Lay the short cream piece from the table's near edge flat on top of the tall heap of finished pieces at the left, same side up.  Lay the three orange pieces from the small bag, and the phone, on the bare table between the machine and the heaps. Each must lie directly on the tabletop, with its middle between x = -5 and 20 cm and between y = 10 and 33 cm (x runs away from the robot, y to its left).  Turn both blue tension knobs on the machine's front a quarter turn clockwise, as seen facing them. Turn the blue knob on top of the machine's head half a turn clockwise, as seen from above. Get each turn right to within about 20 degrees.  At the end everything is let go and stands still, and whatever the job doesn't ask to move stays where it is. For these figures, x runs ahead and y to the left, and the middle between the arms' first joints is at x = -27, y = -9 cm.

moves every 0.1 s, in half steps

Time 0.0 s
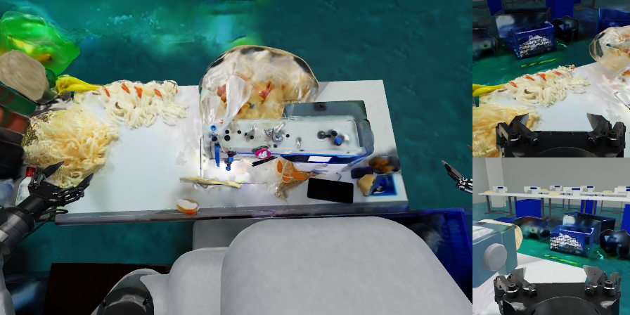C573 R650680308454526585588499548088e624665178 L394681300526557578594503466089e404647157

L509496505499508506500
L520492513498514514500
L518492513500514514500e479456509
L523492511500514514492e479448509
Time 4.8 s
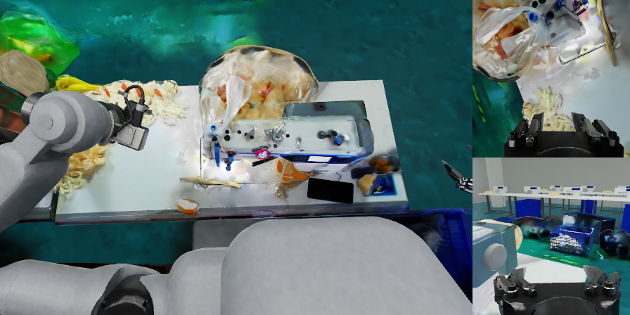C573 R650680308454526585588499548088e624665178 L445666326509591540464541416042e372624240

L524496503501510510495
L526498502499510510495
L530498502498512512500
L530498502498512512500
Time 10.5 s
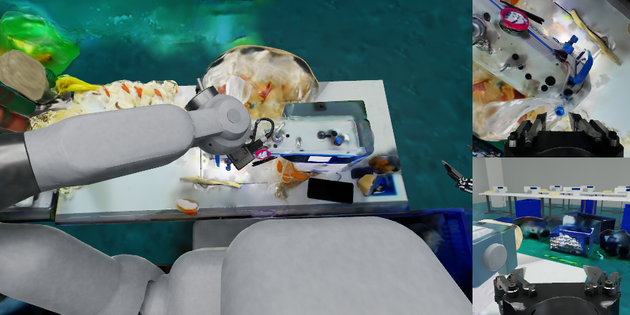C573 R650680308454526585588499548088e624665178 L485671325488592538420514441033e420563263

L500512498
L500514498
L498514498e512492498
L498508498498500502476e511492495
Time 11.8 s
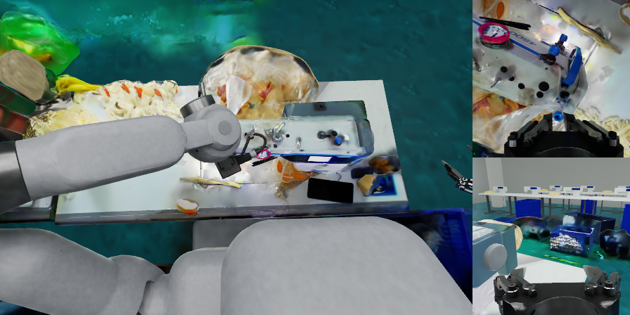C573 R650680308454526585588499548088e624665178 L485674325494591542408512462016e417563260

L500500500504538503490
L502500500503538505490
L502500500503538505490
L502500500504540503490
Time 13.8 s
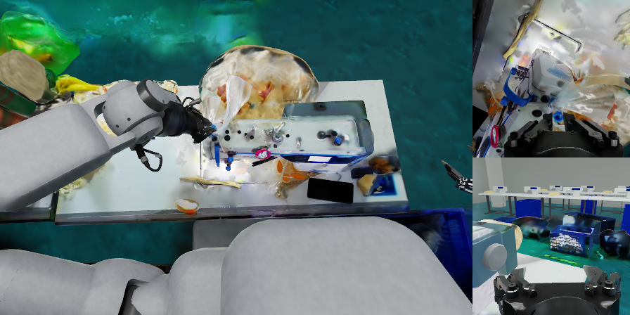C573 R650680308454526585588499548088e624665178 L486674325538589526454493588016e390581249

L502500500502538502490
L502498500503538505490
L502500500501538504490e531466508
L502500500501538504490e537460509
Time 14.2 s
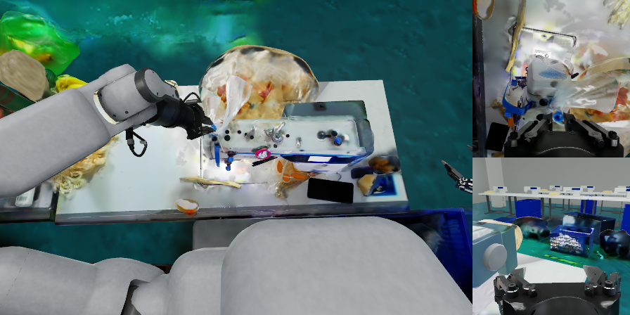C573 R650680308454526585588499548088e624665178 L486674324541589518478491597016e394578251

L502500500503538505490
L502498500504540503490
L502498500504540503490
L502500500503538505490
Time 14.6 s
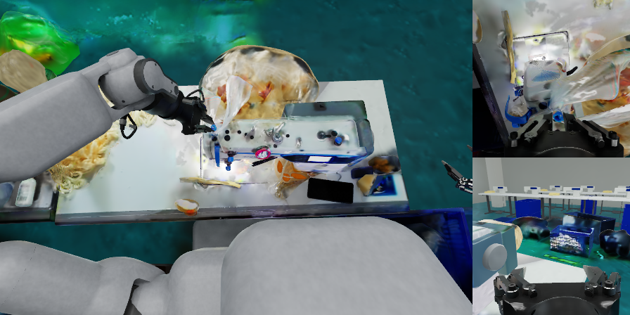C573 R650680308454526585588499548088e624665178 L486674324542590507511487599016e398575255

L502500500503538505490
L502498498501540504490
L502498498501540504490
L502500500503540505490
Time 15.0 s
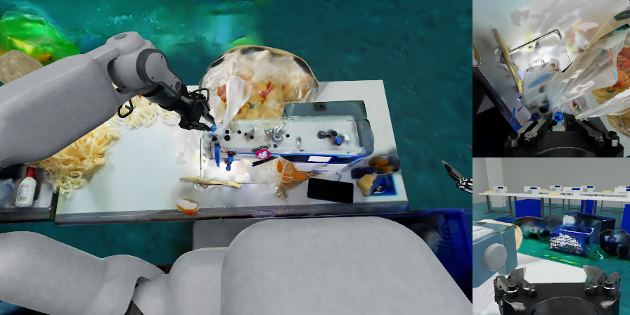C573 R650680308454526585588499548088e624665178 L486674324540592497539486591016e402575260

L502500498503540505490
L502498498503538505490
L502498498501538504490
L502500498501540504490
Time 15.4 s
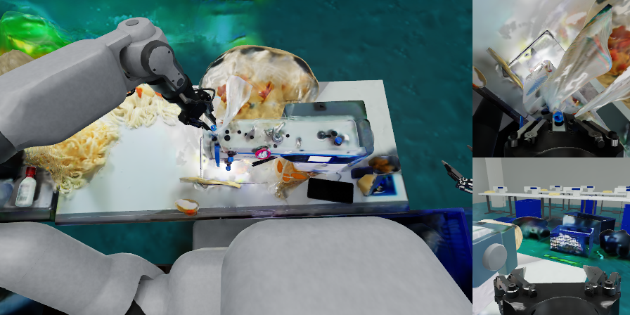C573 R650680308454526585588499548088e624665178 L486674324535593489564486576016e406575266

L502500498503540505490
L502500498503540505490
L502498498502524502490e520494515
L502498498500506500490e512492504
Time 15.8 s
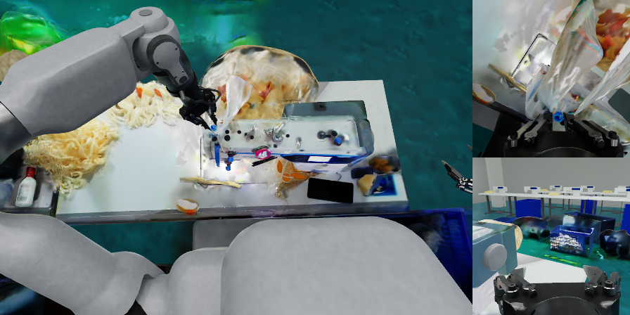C573 R650680308454526585588499548088e624665178 L486674324529594484579486560016e410575270

hold
hold
hold
L502500498500502500521
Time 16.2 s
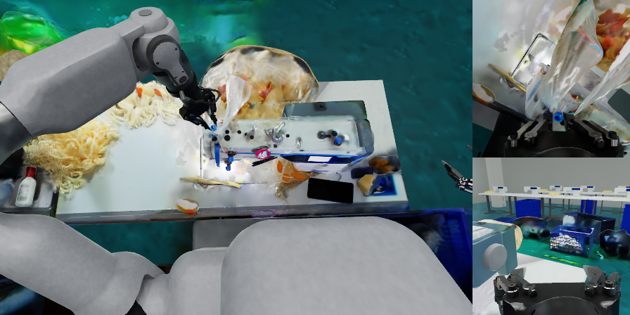C573 R650680308454526585588499548088e624665178 L486674324529594484578486560017e410574270

L502500498500502500521
L500500500500500500518
L500500500500500500505
hold
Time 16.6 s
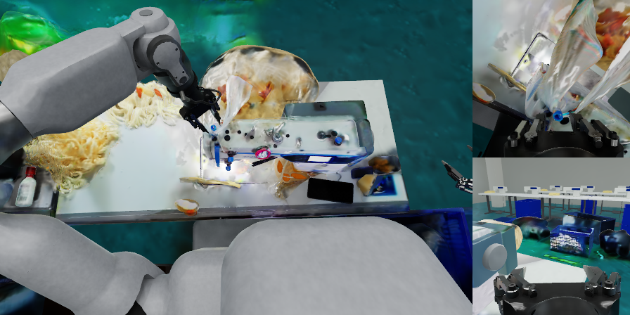C573 R650680308454526585588499548088e624665178 L486674323529594484579486560035e410574270

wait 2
L499488496
L497478492498498500500
L499470492
L499472492500496498500
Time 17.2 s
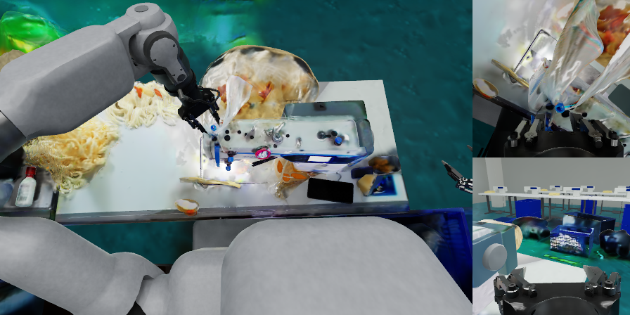C573 R650680308454526585588499548088e624665178 L486670322530594483578486561035e410573267

L499470492
L497472492500496500500e505480476
L504480484498494498512e508478475
L505490478498492498512
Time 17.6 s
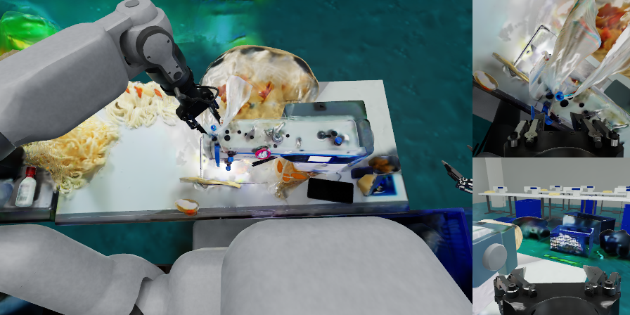C573 R650680308454526585588499548088e624665178 L487665319532593483576486564042e410570263

L508496475498492498509
L510494473498492498500
L510492473498492498500
L510492473498492498500e500484474
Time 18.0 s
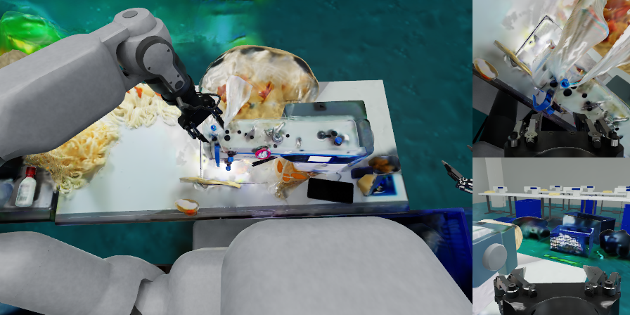C573 R650680308454526585588499548088e624665178 L489663314535592484572485568047e408569259

L509494475498492498500e502484472
L502498484
L506504483498494498514
L511508479498492498514
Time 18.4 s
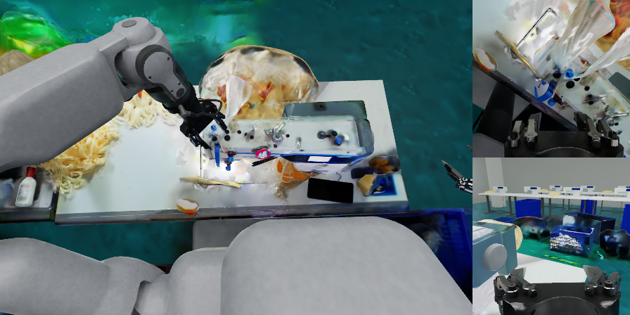C573 R650680308454526585588499548088e624665178 L491663310536592485568485572054e408567255

L511512475498492498510
L513510476498492498500
L513512476498492498500
L513512476498494498500
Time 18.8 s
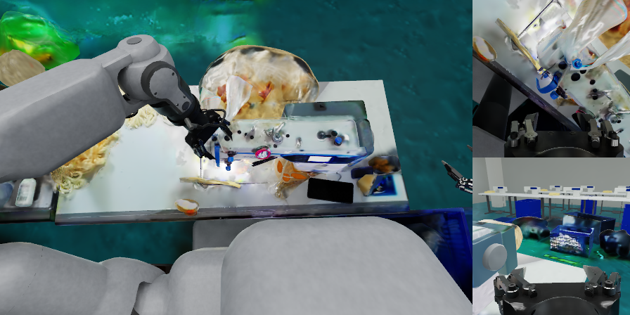C573 R650680308454526585588499548088e624665178 L494665306538591486564484575060e407567253

L511512475496494497500
L513510476496492497500
L513510478498492498513
L513512478498492498513
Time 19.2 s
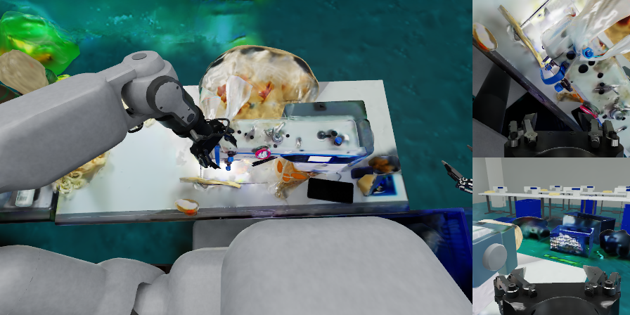C573 R650680308454526585588499548088e624665178 L497667300541590487559485579067e406566251

L515514478498492498509
L515514476498492498500
L515512476498492498500
L513512476498492498500
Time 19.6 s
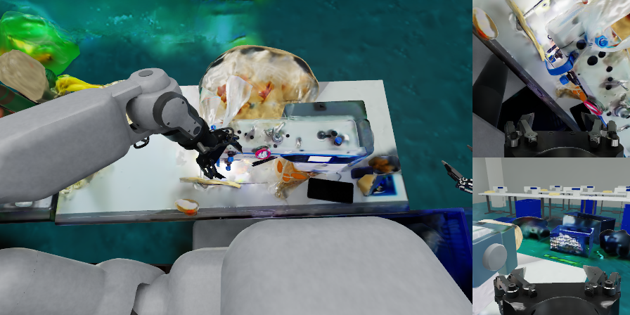C573 R650680308454526585588499548088e624665178 L500669296543589488554484582072e406566250

L513512478496494497500
L515512478496494497500
L517514482498492498510
L519516480498492498510
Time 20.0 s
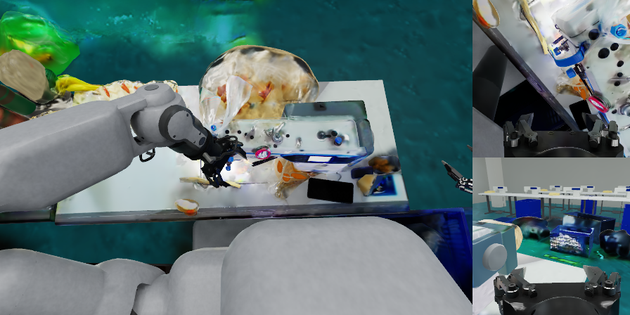C573 R650680308454526585588499548088e624665178 L504672292546588489549485586077e405566250

L521516483498494498507
L521516483498494498500
L519516482498494498500
L519516480496494497500
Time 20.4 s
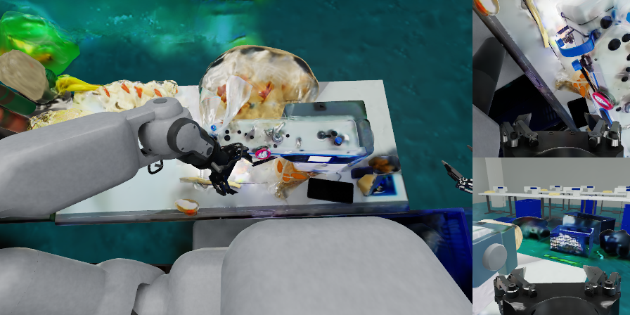C573 R650680308454526585588499548088e624665178 L508674289548587491545484588081e406566251

L521516481496494497500
L519518482498494498500
L520518485498494500506
L522518487496494499506
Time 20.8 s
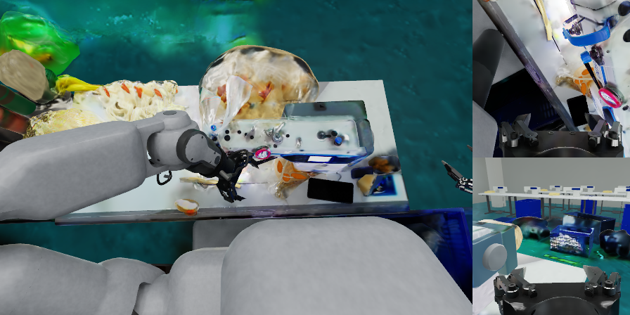C573 R650680308454526585588499548088e624665178 L512677286550586492540485590084e408565253

L523518491498494498500
L521520491498494498500
L522520489498496500500
L522518489498496500500
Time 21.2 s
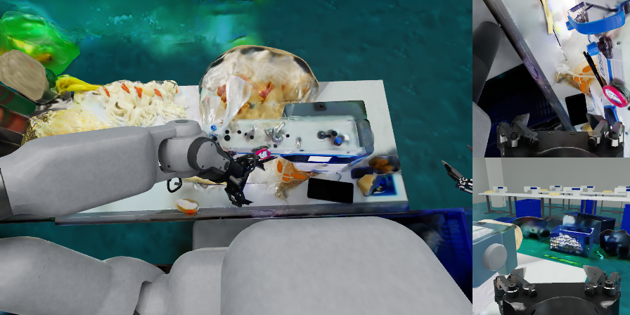C573 R650680308454526585588499548088e624665178 L517681285551586494536485592087e411565257

L524518489498494498500
L522518489496494497500
L521520491
L523518497498496500500
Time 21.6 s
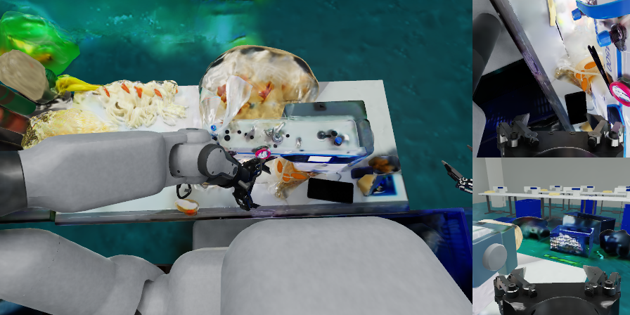C573 R650680308454526585588499548088e624665178 L522684284553585494533486594087e415565262

L524518499498494500500
L524518499498494498500
L524520499
L525520497498496500500
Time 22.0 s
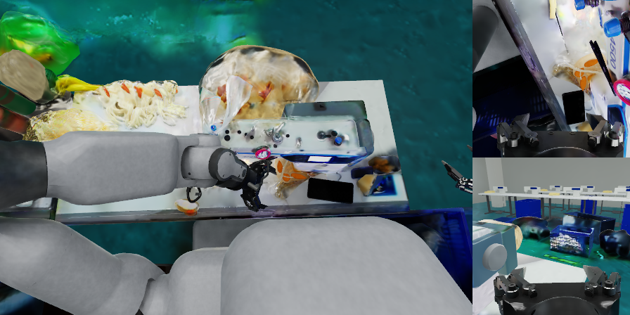C573 R650680308454526585588499548088e624665178 L527688284554584496529486595087e420565267

L525518497498496500500
L522516499498496498500
L524516501
L526518502498496498500
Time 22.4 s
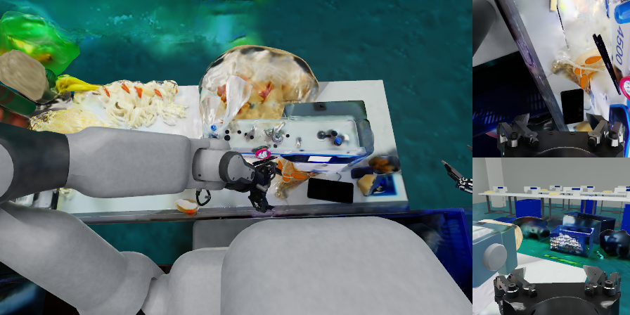C573 R650680308454526585588499548088e624665178 L531690284555584497526487596087e424566272

L526518502498494498500
L524518499
L524518499498496500500
L526516502498494498500
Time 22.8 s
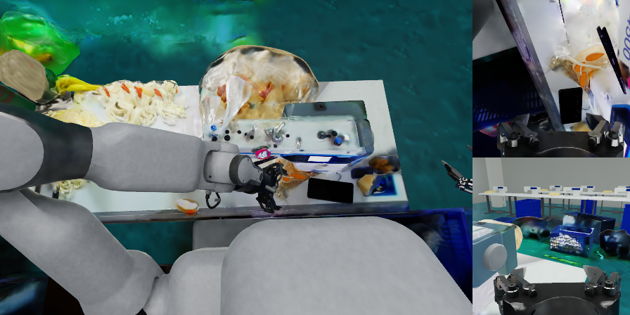C573 R650680308454526585588499548088e624665178 L537694284556583498522487597087e430568278

L526518502e509528536
L524518499498496498500e507532537
L526516500
L524518499498496500500
